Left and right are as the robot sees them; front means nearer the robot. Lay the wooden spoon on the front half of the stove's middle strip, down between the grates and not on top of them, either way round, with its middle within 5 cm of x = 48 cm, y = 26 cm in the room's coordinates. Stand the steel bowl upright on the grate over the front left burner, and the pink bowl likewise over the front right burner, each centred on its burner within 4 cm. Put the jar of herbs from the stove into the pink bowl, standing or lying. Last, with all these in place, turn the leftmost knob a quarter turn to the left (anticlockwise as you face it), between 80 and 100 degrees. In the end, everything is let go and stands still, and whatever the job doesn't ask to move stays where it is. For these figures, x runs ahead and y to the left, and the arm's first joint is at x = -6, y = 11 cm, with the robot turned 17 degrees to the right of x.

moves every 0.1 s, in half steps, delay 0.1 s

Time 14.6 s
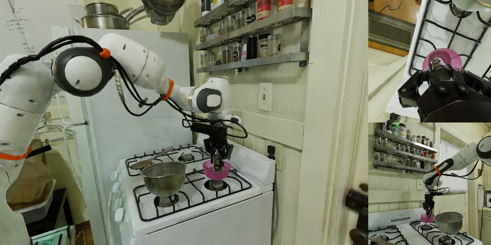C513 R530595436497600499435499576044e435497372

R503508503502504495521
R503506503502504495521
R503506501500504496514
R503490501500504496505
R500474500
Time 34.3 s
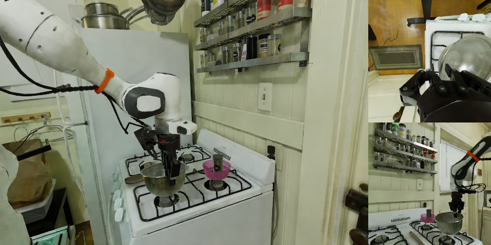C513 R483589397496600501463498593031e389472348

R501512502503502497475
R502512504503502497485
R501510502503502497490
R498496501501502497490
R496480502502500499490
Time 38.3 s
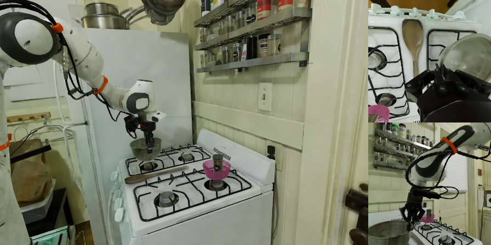C513 R452591475493598516463483591011e401478370

R500488524
R501484522
R502484519
R501484517
R501484517
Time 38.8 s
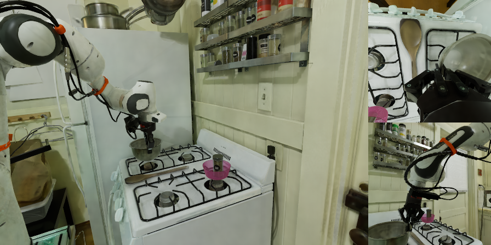C513 R451591476493598516463482591011e402478371

R500486515
R500492509
hold
R502500495
R501500493
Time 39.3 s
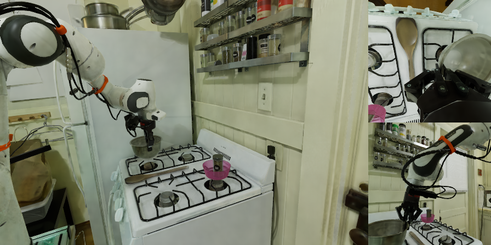C513 R451590479494598518464481591011e402479372

R501500493
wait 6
R499504498
R497510499
R495514498499500503490
R495518498
R497518497
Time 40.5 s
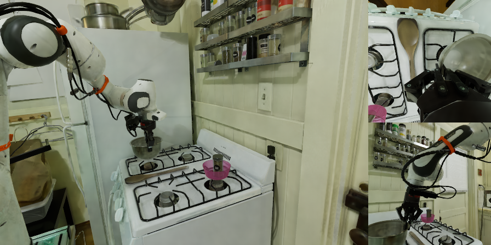C513 R451590479493598516464482592011e402479372

R497516499
R497512499
R498510501
R498508501502500499528
R498508501502500499528
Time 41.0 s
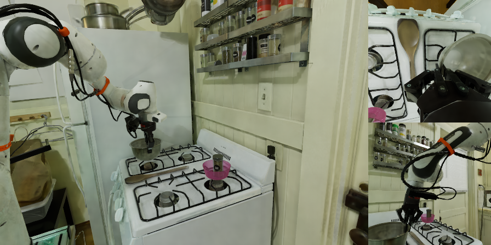C513 R451592478492598515464483592011e403479373

R498508501502500499527
R498508501502500499517
R501490497502500499508
R502474495
R505454491
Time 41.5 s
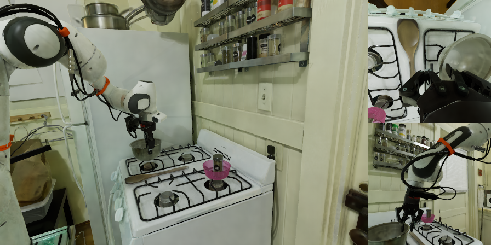C513 R451592478492598515464483592039e403479372

R508436488
R523436482496500500500
R537440475491500500500
R562458471487498499500
R578472468483498496500
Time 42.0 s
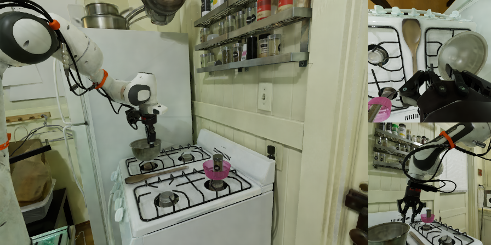C513 R454583477494599515464483592039e401478370

R589486470483498496486
R593496473481498497486
R593504477481498497489
R593506479482498499500
R594508481482498499500
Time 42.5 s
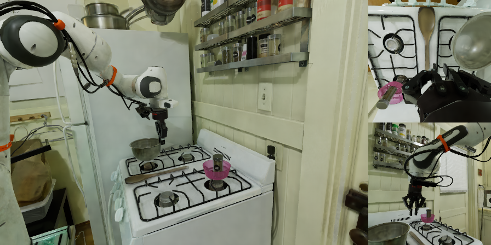C513 R471579470499600505464495593024e406480372

R594506481482498499500
R594508481483496496500
R594508481483496496500
R594510481482496499500
R596510480482496499500
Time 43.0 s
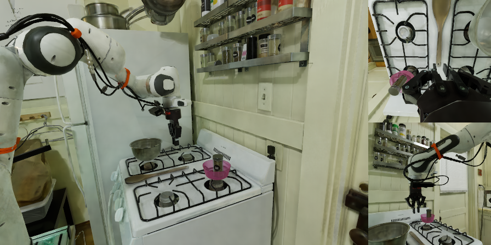C513 R486580466503600495465505593024e413484376

R599510481482494499500
R599510481484494498500
R597512482484494498500
R592512482484496498500
R569510488487496501500
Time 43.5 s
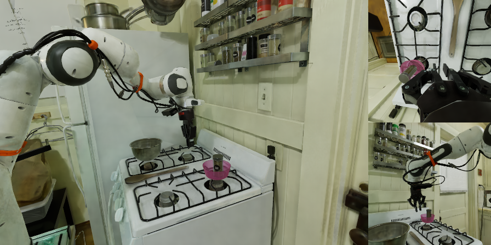C513 R505581460508598484466518592024e421491382

R561510491488494503500
R553508492490494502500
R551506491490494502500
R546506491492494501500
R536506493493494503500
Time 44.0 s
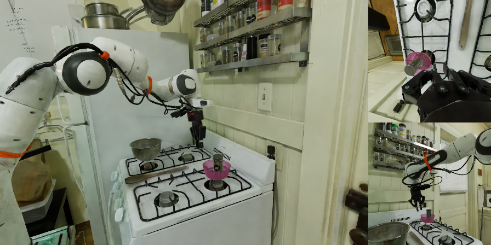C513 R514582458509597478466524591024e426497386

R531506495494496502500
R526506495495496504500
R525506493494496502500
R525504493494494502500
R525506493494494502500
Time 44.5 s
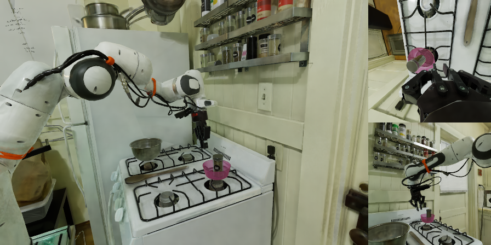C513 R520583457510596475467527591024e429501388

R521504493495494504500
R515504495495494504500
R511504495495494504500
R507504497497496503500
R506504498498496505500
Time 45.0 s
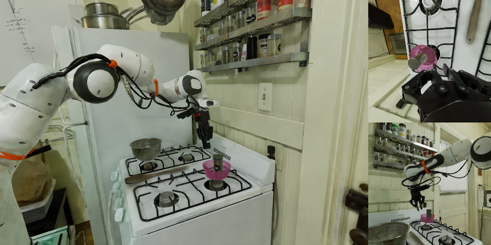C513 R522583456511596474467528590024e431503389

R505502496498496505500
R505502496498496505500
R504504498
R504504498
hold
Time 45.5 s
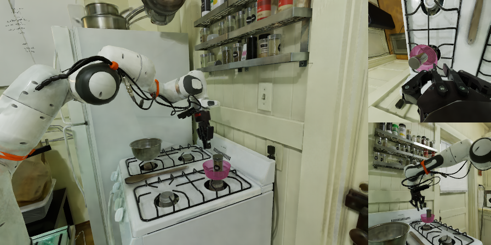C513 R522583456510596473465529589024e431504390

hold
hold
hold
R494500502
R494500502
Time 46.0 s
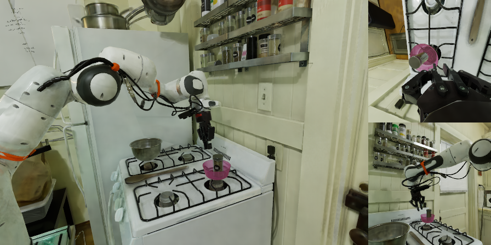C513 R523583456510596473464529589024e432505390

R494500502
R494500502
R494500502
R496500502
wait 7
R500514496
R501530493
R503556488
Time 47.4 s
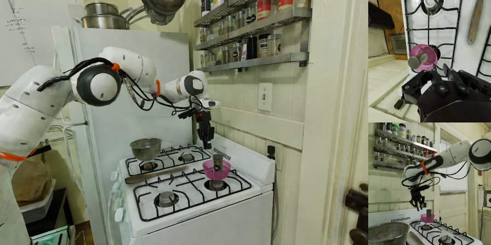C513 R523584456509596473464528589024e432505390

R506576484501500502500
R509580485
R510574487
R509558492
R508546494
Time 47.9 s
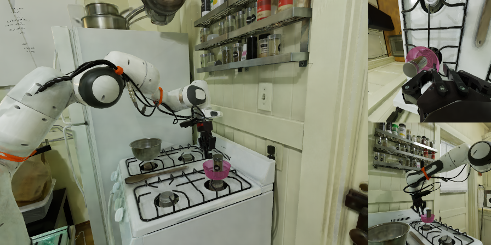C513 R523595452507596472464528589024e434507389

R507534497
R506526498
R506522499
R506520499
R506518499
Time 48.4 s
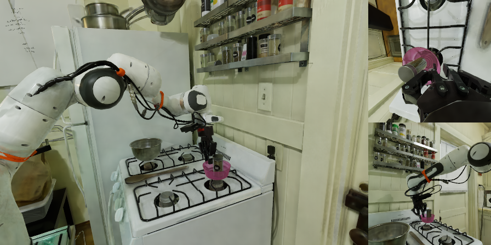C513 R523600451506596473463528589024e434507389

R507516501
R507514501502500495476
R507512501502500495476
R507512501502500495479
R507510501502500495489
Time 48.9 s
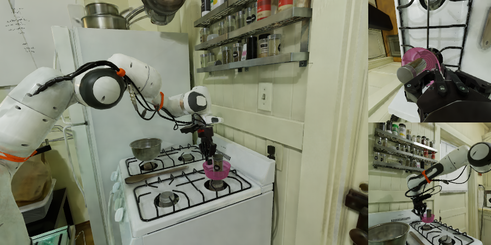C513 R523601451506596473463527589008e434507389

R506508499
R504508498
R498498496
R496486495
R473478488
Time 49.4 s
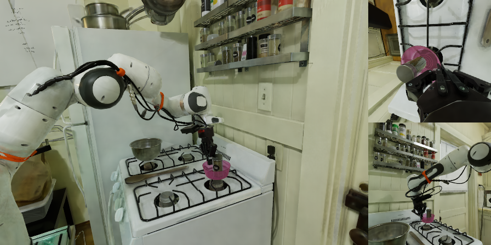C513 R524601452507596474463527589004e434507389

R453470481
R429468472
R411466466
R402466464
R398466461
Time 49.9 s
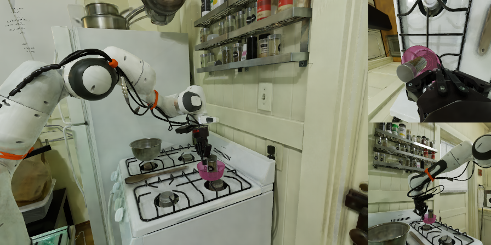C513 R517600449508596474463527589003e430500385

R399470459
R398472457501500497497
R400476456
R401478458
R401478458
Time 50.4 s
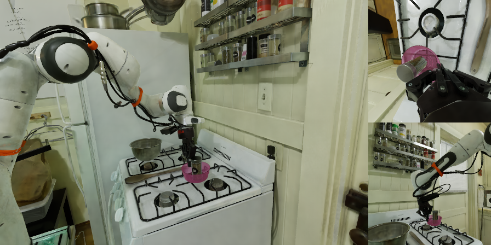C513 R502598444508596474463527589003e420489379

R403480461
R404480463502502495497
R409482465
R430482474
R440482478
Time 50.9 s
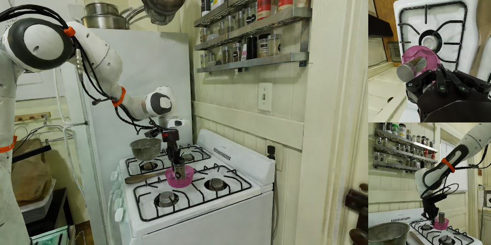C513 R484599437508596474464527589003e410481372

R451484482
R454484485
R460484489
R469482494
R475484498
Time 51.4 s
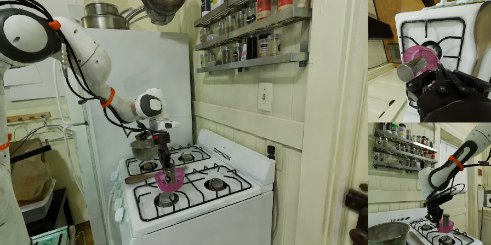C513 R475600433509596474464527589003e404478368

R478486499
R478488501
R478488501
R479488502
R481488502
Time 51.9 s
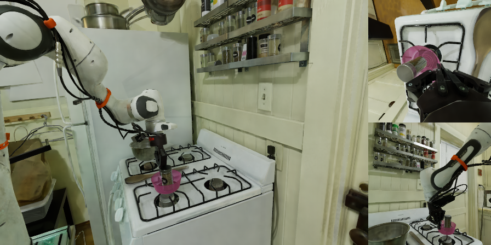C513 R472601432509596475464527589003e402477366

R483488501
R483488501
R486488502
R486488502
R486488502
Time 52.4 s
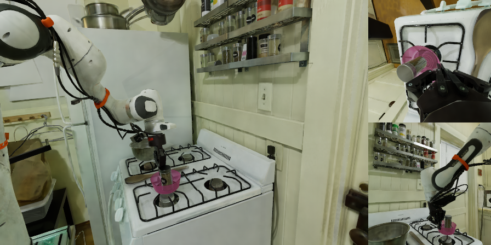C513 R472601432510596476464526589003e401477366

R488488503
R490490502
R496492500
R503492497
R507494497
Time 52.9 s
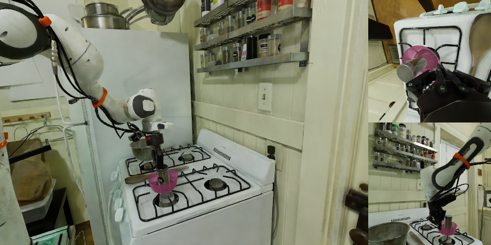C513 R469600432510596475465526590003e400476365

R508496499
R509498500
R509498500
R509500500
R507500501
R505500502
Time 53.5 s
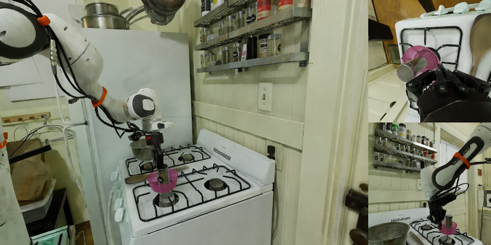C513 R469599432510596475465527590003e400476365

R505500502
R503500503
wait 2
R501504502
R501504502
R501504502
hold
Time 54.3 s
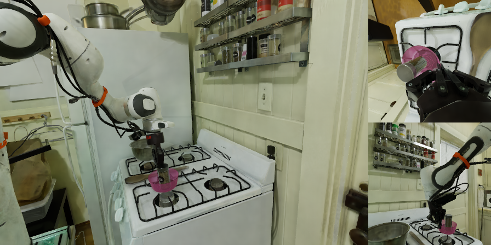C513 R470599432510596475465527590003e400476365

hold
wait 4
R499504498498500501497
R498510496494500501497
R498512496492500501497
R499512498494498501497
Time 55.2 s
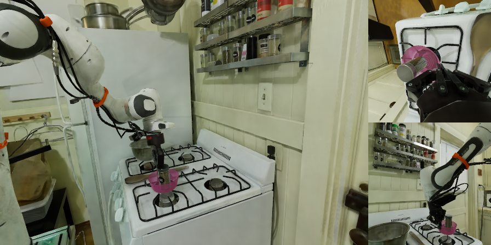C513 R470600432509596474465527589003e401476366

R500510500
R500506500
R500506500497498499519
R500506500497498499519
R500506500497498499517
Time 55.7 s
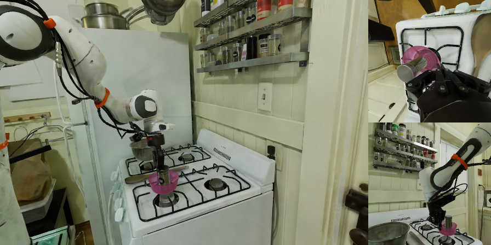C513 R469601432508596473464528589005e402477367

R500506500497500499508
R500490504
R498472510
R492452517
R485438522
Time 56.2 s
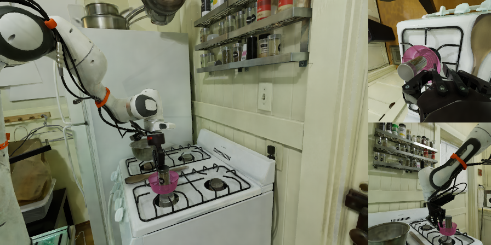C513 R470600432508596472464529589022e402477367

R465448524505498491500
R448464525513494486500
R424490522521492478500
R413510516527492471500
R405524508531492467500
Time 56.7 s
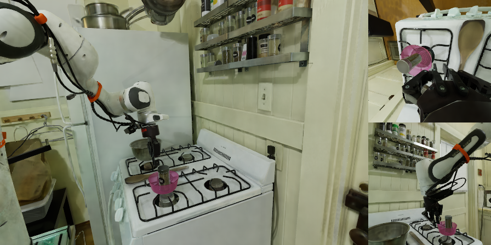C513 R464593440515596477461527588022e397475364

R403528503533490466500
R402526501535490465500
R404524500535490465500
R402522501536490467500
R403524503537490469500
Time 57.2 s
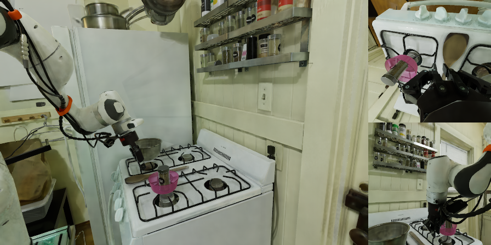C513 R448598445536593496457520588022e386473357

R403524503537490469500
R406524504537490471500
R408526505538490473500
R410526504536490473500
R412530508535490476500
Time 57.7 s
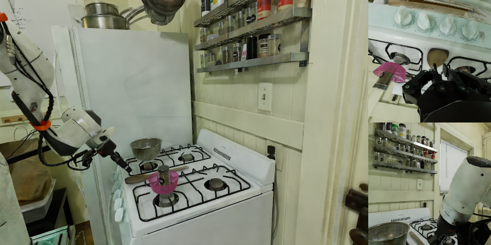C513 R431602450556581519452513587022e378473354

R411530510535490476500
R417534514533492475500
R417540519531490476500
R415548526532490478500
R415554530531488480500
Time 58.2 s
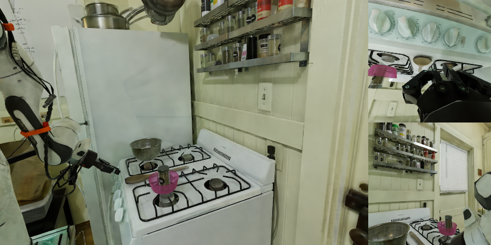C513 R417605455569561540446506584022e376474360

R416560538527492482516
R419566544523494483516
R420572548518500486513
R425582548514502487500
R431586552512506486500
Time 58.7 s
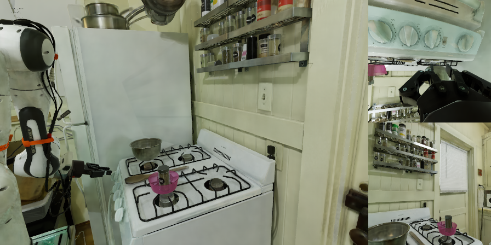C513 R403608465576537554442502581039e388480380

R440588552511506484500
R446590556512506482500
R451586554512506482500e494644638
R464572537508506488500e498616601
R470564532506506489500
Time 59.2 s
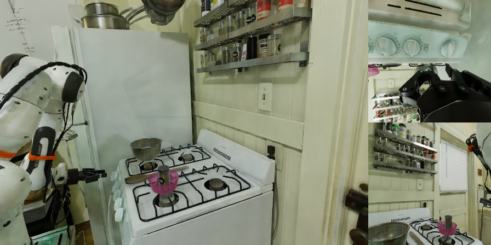C513 R392617476581521555444502583039e391500406

R478554529505504491500
R478546529507502491500
R476538526505500491500e487570540
R479532516504500494500e496558532
R483532512502500495500
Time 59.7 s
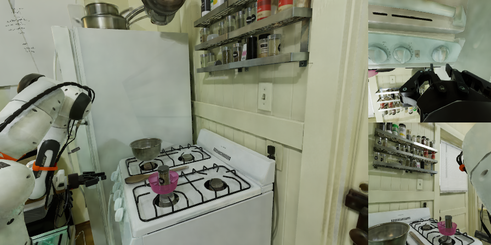C513 R389623482584512553446501584039e389514416

R484530509
R482526510498498496500
R481522511499498494500e502544519
R479522511499496494500e502546519
R482524508498496494500
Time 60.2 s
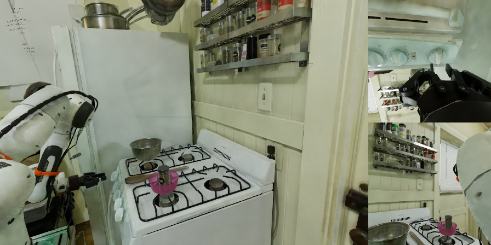C513 R388625486585507552448500585039e389522420

R484524503
R487520499
R486514497494498501500
R488510497494496501500
R487510495494496501500
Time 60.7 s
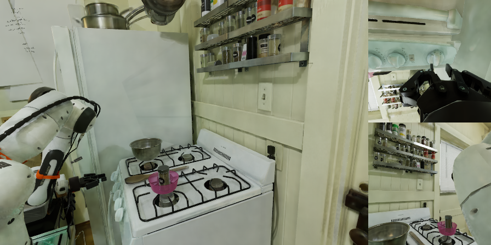C513 R387627487585505552448500585039e390526422

R487510495494496501500
R489510494
R491508495
R497506497
hold
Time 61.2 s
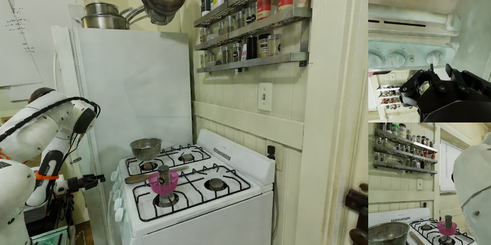C513 R386628486585506552447502585039e390527422

hold
hold
hold
hold
hold
R503496501
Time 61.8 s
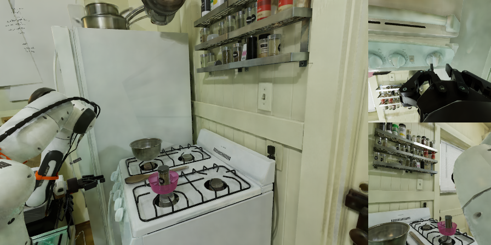C513 R385628486585506553447502585039e390527422

R503496501
R518496505502510499500
R531494511502520499500
R541496515500526500500
R544500516500530500500e521534508
R532506508498524501500e522536510
R524512500498518501500
R520514496498514501500
